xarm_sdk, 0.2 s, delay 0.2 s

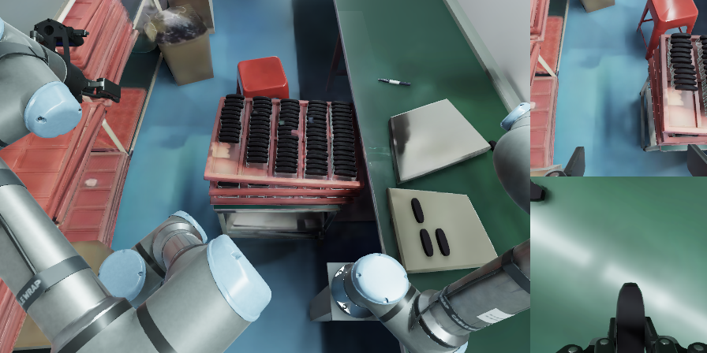R 302 -841 91, 0 0 -100, -86 -51 0, 25. L 373 363 404, 45 -1 -89, -1 -100 1, 88. Camera -130 -41 936, 48 1 -88, 1 -100 -1
right.set_servo_cartesian([302.1, -841.3, 90.6, -179.9, 0.0, -59.1])
right.set_gripper_position(247)
left.set_servo_cartesian([372.7, 363.2, 403.5, 179.3, -26.7, -0.1])
left.set_gripper_position(850)

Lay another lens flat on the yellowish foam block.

right.set_servo_cartesian([268.4, -689.5, 92.5, -179.9, -0.1, -28.7])
right.set_gripper_position(0)
